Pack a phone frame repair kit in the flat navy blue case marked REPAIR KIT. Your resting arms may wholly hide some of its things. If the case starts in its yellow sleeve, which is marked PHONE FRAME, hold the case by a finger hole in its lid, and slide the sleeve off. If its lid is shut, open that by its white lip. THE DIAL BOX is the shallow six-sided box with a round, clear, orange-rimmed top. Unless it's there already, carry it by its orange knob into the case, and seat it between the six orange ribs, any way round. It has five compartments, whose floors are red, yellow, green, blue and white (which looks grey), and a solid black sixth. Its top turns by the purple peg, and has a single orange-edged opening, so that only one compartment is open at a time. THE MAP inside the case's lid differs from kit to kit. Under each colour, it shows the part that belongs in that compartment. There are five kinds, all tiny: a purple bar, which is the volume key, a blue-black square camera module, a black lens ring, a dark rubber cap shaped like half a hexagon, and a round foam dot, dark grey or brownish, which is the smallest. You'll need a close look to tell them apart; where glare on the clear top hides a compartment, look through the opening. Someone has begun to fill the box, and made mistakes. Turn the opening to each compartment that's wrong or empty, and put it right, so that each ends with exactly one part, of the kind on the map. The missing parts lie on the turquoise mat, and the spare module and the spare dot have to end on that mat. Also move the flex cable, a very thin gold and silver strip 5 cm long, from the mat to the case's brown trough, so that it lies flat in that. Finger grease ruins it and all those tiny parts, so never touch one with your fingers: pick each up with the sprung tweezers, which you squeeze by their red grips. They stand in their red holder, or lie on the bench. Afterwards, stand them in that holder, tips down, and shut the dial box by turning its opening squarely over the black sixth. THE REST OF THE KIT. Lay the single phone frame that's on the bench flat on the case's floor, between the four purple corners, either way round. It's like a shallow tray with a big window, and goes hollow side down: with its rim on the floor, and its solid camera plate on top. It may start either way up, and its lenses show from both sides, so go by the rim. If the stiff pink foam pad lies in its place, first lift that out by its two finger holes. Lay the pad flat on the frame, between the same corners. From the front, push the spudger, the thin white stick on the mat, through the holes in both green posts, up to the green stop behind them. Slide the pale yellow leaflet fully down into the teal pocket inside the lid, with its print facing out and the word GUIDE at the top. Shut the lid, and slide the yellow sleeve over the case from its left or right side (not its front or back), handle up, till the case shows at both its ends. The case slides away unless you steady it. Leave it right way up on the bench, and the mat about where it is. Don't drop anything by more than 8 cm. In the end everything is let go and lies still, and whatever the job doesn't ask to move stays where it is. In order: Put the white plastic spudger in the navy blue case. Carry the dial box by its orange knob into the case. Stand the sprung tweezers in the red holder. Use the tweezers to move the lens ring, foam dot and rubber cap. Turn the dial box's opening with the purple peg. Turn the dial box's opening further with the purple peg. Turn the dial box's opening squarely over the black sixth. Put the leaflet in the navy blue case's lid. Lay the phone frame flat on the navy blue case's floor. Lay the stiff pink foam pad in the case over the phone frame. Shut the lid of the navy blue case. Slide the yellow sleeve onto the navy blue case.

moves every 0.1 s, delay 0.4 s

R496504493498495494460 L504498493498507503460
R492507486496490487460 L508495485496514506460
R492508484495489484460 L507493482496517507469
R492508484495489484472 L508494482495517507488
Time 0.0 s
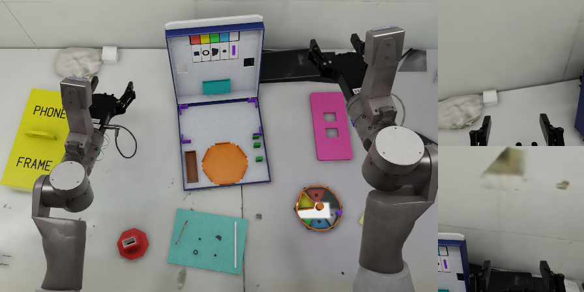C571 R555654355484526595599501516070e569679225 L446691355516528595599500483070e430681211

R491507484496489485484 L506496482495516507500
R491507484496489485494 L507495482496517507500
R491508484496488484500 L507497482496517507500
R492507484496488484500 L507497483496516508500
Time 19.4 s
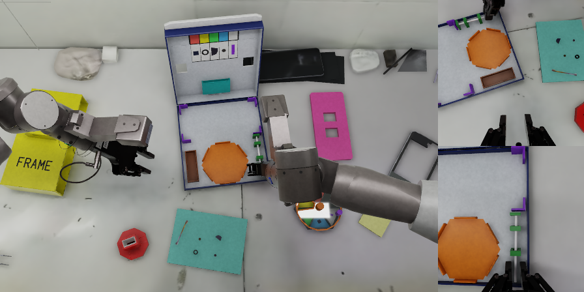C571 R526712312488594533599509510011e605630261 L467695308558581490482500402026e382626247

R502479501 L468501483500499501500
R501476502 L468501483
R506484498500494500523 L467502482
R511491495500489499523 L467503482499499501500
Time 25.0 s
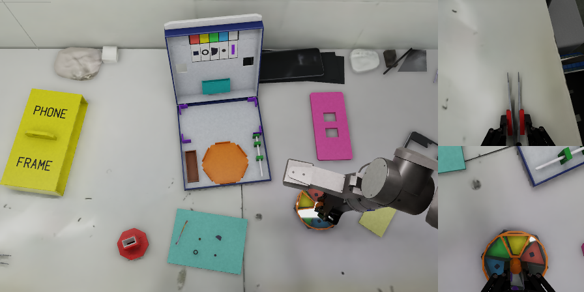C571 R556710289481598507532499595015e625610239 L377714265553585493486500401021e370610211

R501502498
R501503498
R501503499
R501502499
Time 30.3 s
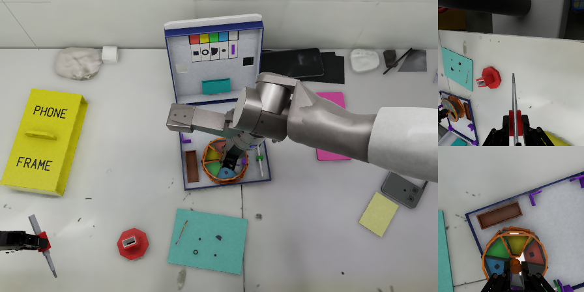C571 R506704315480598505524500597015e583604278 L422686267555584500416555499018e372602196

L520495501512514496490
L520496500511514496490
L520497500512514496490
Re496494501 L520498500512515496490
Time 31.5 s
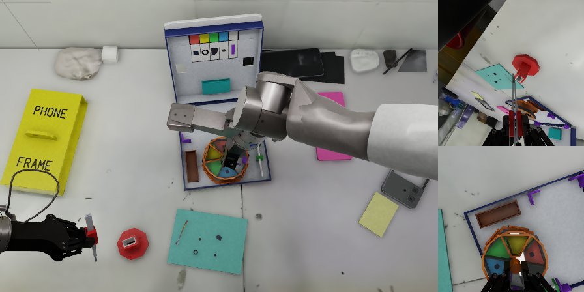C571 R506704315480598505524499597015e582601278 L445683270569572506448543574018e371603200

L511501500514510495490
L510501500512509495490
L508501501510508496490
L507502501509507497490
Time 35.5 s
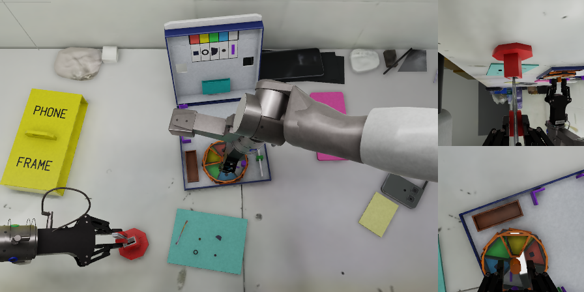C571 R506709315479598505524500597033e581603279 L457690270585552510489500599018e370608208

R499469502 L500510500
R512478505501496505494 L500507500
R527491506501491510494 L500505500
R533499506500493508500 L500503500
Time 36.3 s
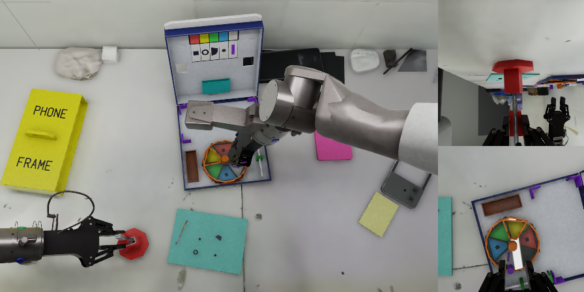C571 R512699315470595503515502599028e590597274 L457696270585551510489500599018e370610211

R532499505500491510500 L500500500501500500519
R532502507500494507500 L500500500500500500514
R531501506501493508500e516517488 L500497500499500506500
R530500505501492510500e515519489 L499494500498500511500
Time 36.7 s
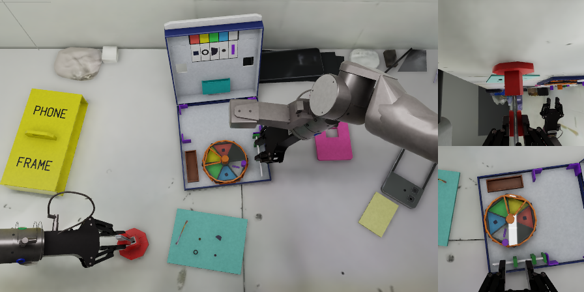C571 R524699316458591498501502600027e602599267 L457696270585551510489500599019e370611211

R529501507500495509500 L500488502500501511500
R517501505500497504500 L500492502501501506500
R506501504 L501491502500501509500
L499491500498500516500
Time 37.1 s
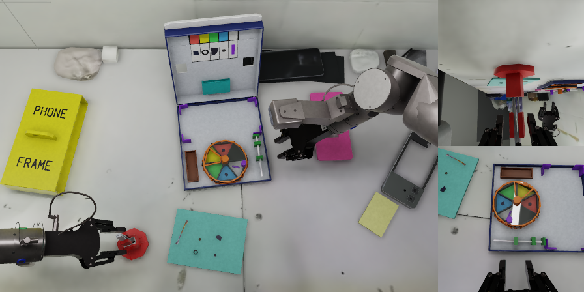C571 R535698317448585493488501599027e608603263 L456697270583555509488501599035e370610211

L502487502499501518500
R499499501 L502490502499501518500
R499499501 L504491503500501517500
L504491502500501517500
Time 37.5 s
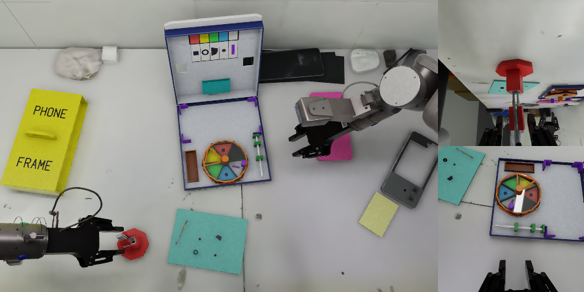C571 R543699318442581490483500599027e610607261 L456694270572570507489501599035e370609209

L505491502499502518500
L505491502499502518500
L506491503500502517500
L505492502499501517500
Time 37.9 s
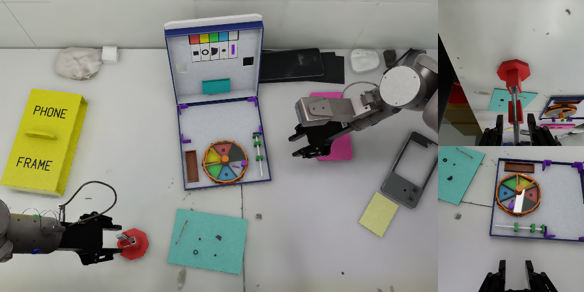C571 R543699319442581490483500599027e610607261 L455692270550587505488501599035e370610214

L503492503499501519500
L504493503499502518500
L495493507501502522500e552407561
L491492510501501525500e566409553
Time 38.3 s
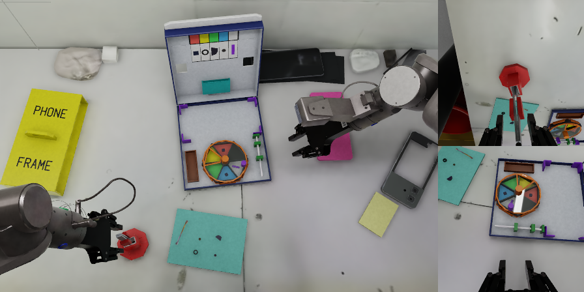C571 R542699319442581490483500599027e610607261 L456689270525597502488501599035e373612230

L490494510502500518500e549441532
L492496511504501509500e523474511
L497499505
hold
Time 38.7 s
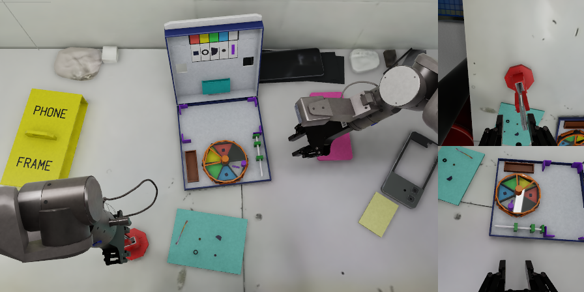C571 R542699319442581490483500599027e610607261 L459687268503600497489504599035e385594251

hold
hold
L501505501500492499500
L501510500500486499500
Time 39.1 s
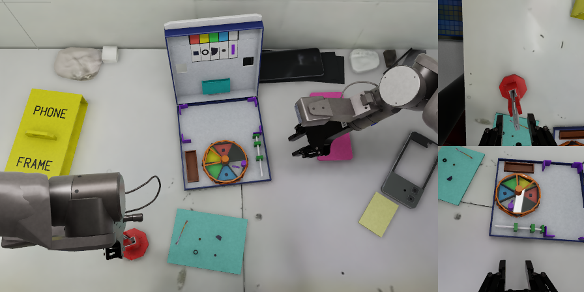C571 R542699319442581490483500599027e610607261 L457686270491600499489500599035e395582258

L500507500500490499500e505494502
L500506500500492499500e509485501
L498506502501490501500
L499507501500490500500
L500505501500494500500
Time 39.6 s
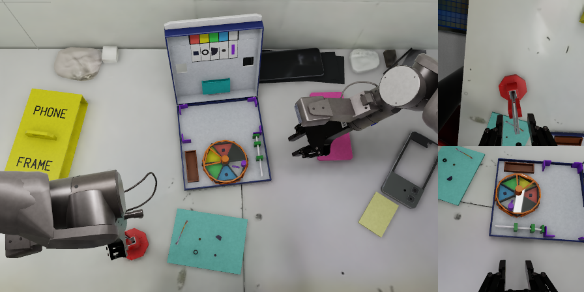C571 R542699319442581490483500599027e610607261 L457688270493600498478500597035e395584259

L499505501e505496502
L500507500e505497503
L499506500
L500504500500500500476
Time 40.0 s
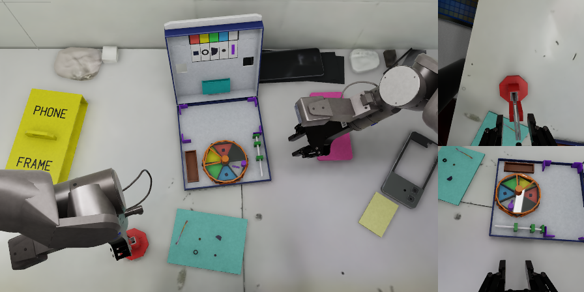C571 R542699319442581490483500599027e610607261 L457690270494600498466500594035e397580259

L500501500500500500476
L500500501500500500485
L500500501500500500493
L500500500500500500493
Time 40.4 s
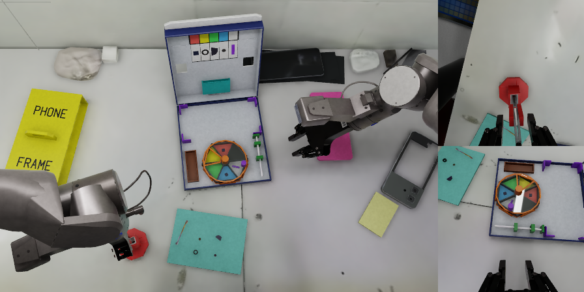C571 R542699319442581490483500599027e610607261 L457693270493600497464500593030e399580260

L500500499500500500493
hold
hold
hold
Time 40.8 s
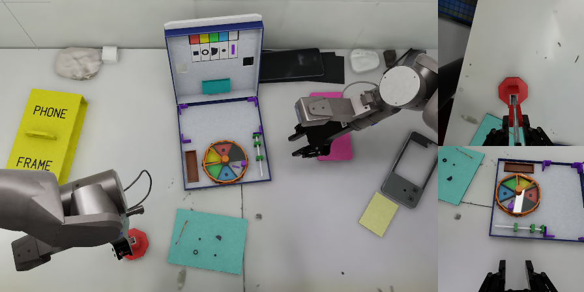C571 R542699319442581490483500599027e610607261 L457693270493600498464500593018e399580260

hold
L500498500498492498490
L500497500496484496490
L499496503497481496490
L498495503497481496490
L498496503497482496490e484508488
L498497503497482497490e483511489
L500498501498481498490
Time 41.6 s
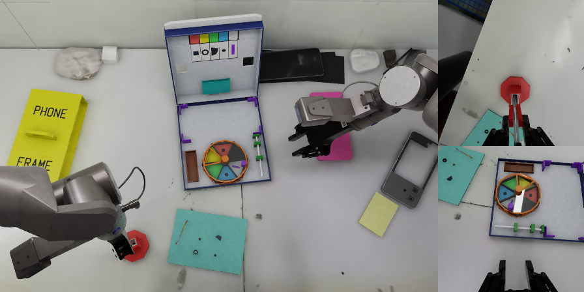C571 R542699319442581490483500599027e610607261 L457692269497600493454504589018e397580259

L500499502500481499490
L499499501500481500490e489508491
L499499501500481500490e486514490
L501500500500481499490
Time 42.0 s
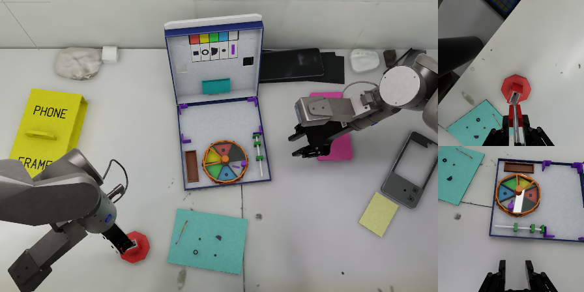C571 R542699319442581490483500599027e610607261 L457691270504599488432511573018e391582254

L501500500500481500490
L499500500500481501490e488514490
L499500500500482500490e484521488
L502501499500481498490
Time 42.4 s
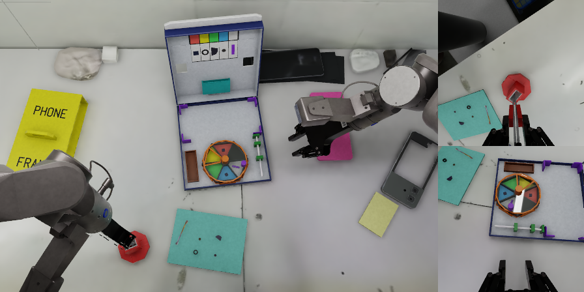C571 R542699319442581490483500599027e610607261 L457690270509599490413512547018e387585250

L501501500500481499490
L500501500500481500490
L500501500500481500490e489521490
L500503499500481500490e488525490
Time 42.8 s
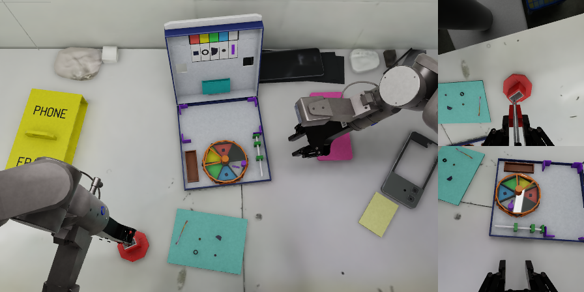C571 R542699319442581490483500599027e610607261 L457690270511599492403512520018e383589246

L503504498500481499490
L502504498500481500490
L501504499500481500490
L500503499499490500514e497509496
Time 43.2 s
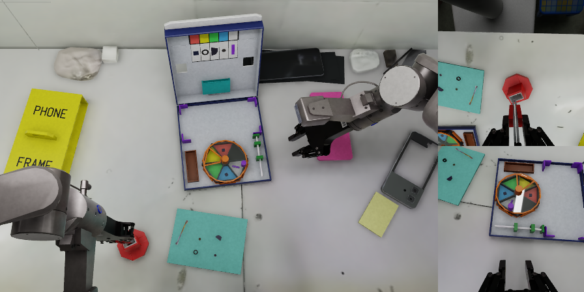C571 R542699319442581490483500599027e610607261 L457691270512599496401512496018e380593243

Le498507498
L501500501500500499496
L500500501501500500490
L500500501501500500494
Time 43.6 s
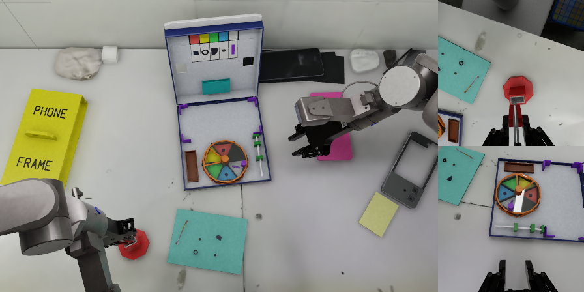C571 R542699319442581490483500599027e610607261 L457693270513599499407512466020e378597240

hold
hold
hold
hold
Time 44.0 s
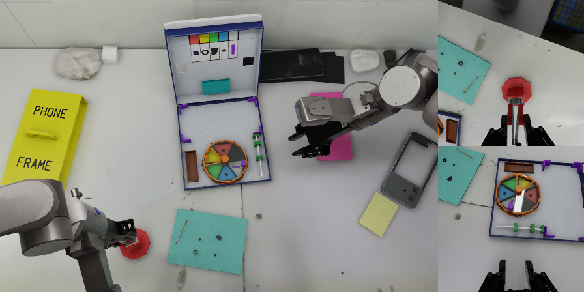C571 R542699319442581490483500599027e610607261 L457693270513599499407512466023e377599240

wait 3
L500500501497497503500
L501499502495494505500
L501499504495494507500
L501500504495494507500
L501497503498497504500
L499494502
L499489500e502487498
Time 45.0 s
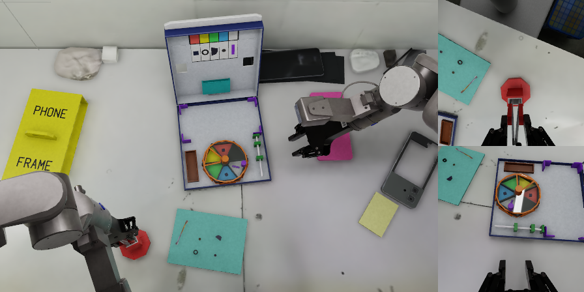C571 R542699319442581490483500599027e610607261 L458693270509600495409506460023e380597244

L500486500e502485497
L499482502
L499479501
L500473502
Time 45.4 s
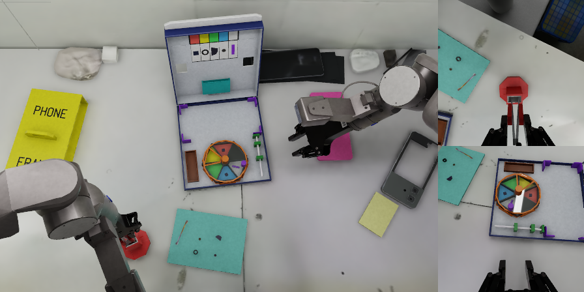C571 R542699319442581490483500599027e610607261 L458691271504600492410501456023e383595249

L500469502
L515482500e513476507
L530496498501499500500e527472524
L531503496500498502500
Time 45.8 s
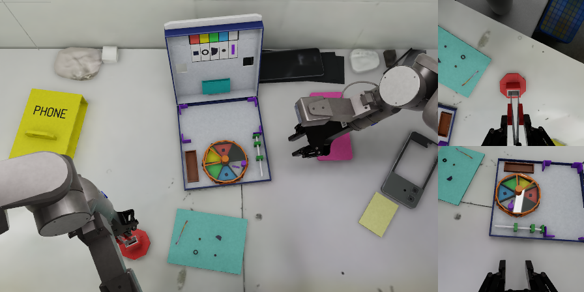C571 R542699319442581490483500599027e610607261 L458685271504600492410500456023e383591247

L533505496
L534507495500499500500
L534507494e536491528
L532510495500499501500e536494526
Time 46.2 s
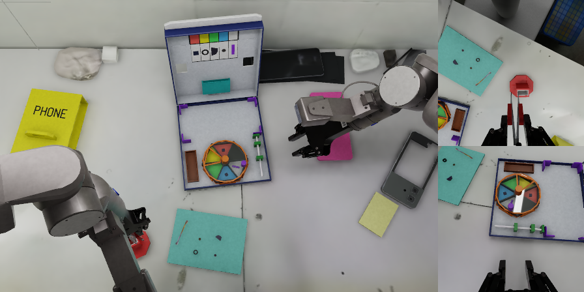C571 R542699319442581490483500599027e610607261 L466678270505600493411501454023e389583251

L526512497500498501500
L522511496
L518509497
L513507498
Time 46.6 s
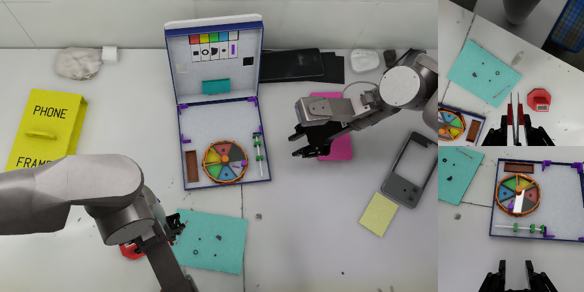C571 R542699319442581490483500599027e610607261 L480680268505600493412501452023e402580262

L507508498
L504509499
L502509499
L501508500
